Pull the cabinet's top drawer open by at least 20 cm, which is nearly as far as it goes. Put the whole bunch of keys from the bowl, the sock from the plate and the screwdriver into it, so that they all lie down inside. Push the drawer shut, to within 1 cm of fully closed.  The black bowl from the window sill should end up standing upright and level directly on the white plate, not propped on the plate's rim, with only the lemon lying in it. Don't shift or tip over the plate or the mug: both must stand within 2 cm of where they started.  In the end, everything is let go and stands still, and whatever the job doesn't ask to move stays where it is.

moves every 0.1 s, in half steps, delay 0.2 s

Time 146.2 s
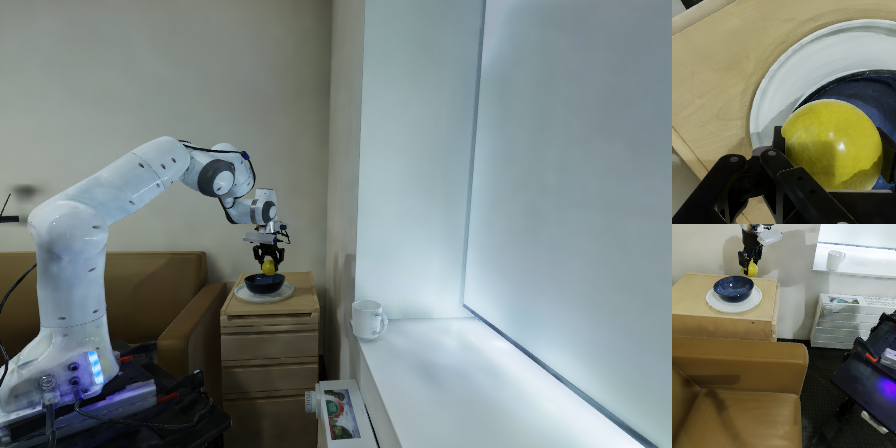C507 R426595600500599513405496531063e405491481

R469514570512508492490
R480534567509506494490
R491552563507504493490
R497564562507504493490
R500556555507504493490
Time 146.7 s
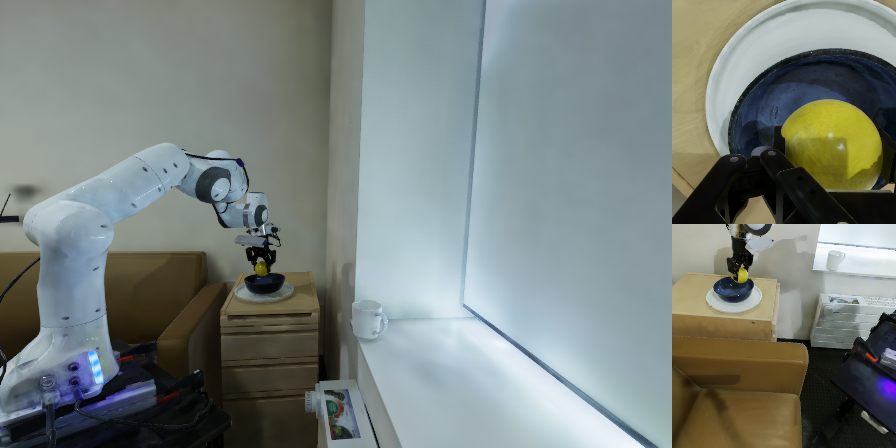C507 R418602608501599515406496534063e401497486

R505552550508502491490
R512542547508502491490
R515536541508502491490
R515530539508502491490
R516524535508500491490
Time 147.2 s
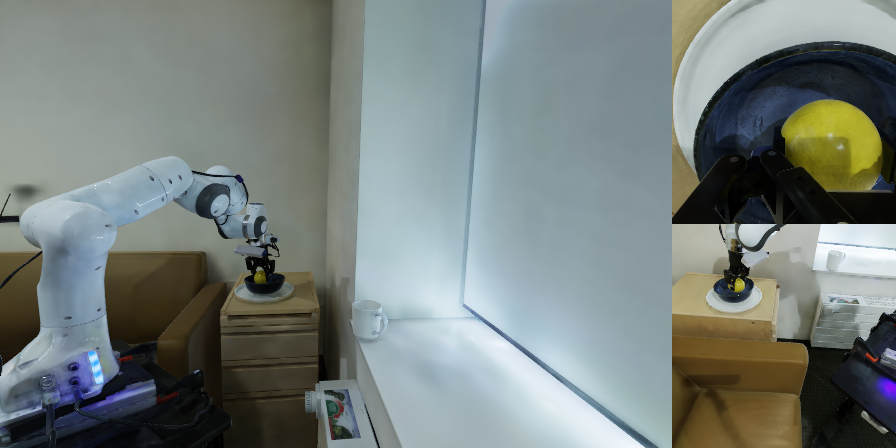C507 R417612611500599515406495535063e399506490

R514520535508500491490
R512516533508498491490
R513514531508498491490
R511512530506498489490
R511512528506496489490
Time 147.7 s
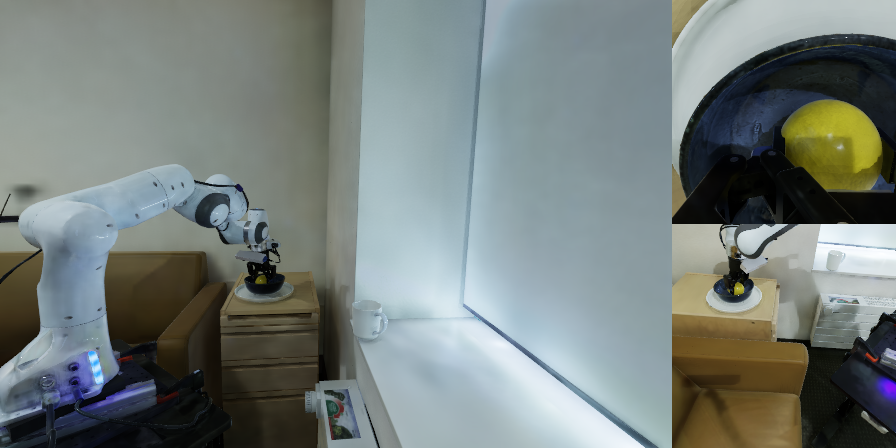C507 R417617612500599515407494536063e398512491

R511506528506496489490
R509502526506496491490
R510500524506496491490
R511500520506496491490
R509498520506496491490
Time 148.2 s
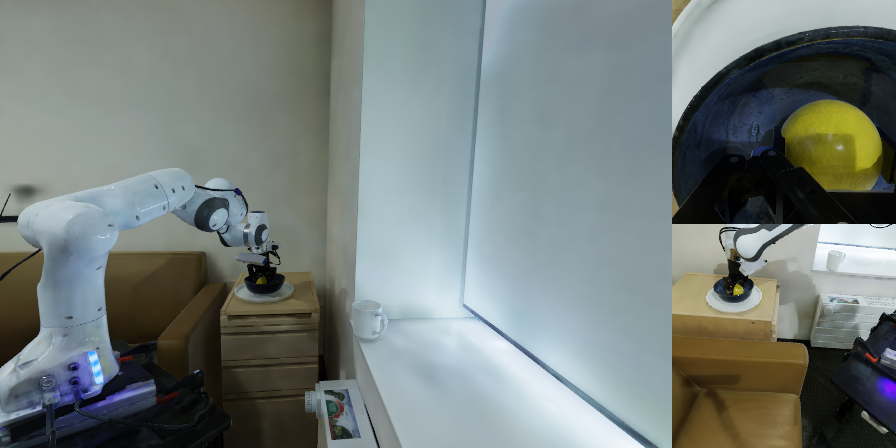C507 R417619614501599516407495537063e397515492

R509498520506496491490
R509498518503496492490
R506500513503498494490
R505502507
R504502503
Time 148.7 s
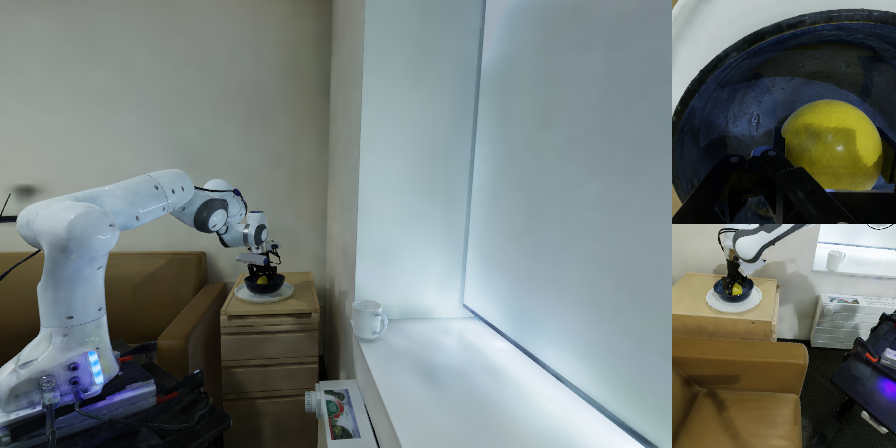C507 R418618616504598518406497535063e396516492

hold
hold
hold
hold
R500498498500500500520
R500498498500500500520
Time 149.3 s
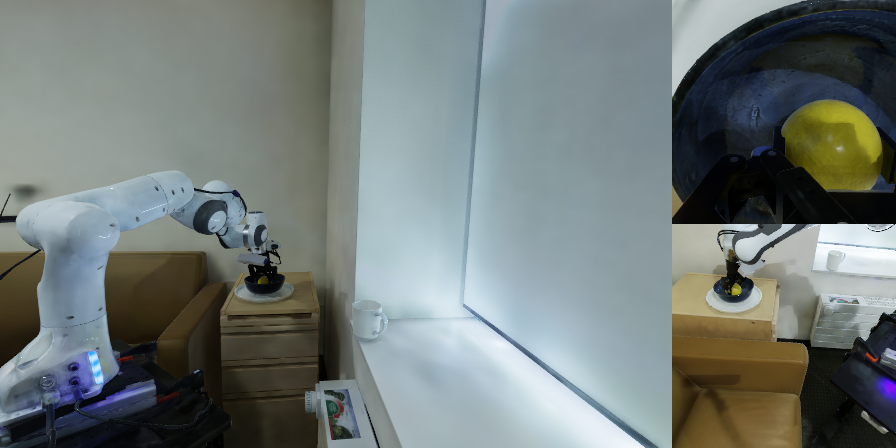C507 R419619616505598518406498535063e396517493

R500496498500500500520
R499496496500500500514
R496468491498500502505
R495440485
R493396472
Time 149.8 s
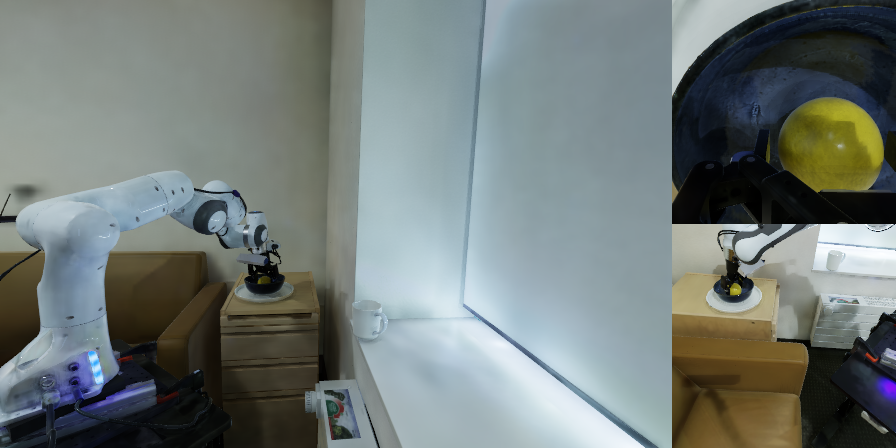C507 R419618617505598519406498535083e396515492

R488362455
R484342434495500503500
R479336415493502505500
R477384416491502506500
R472390406489504506500
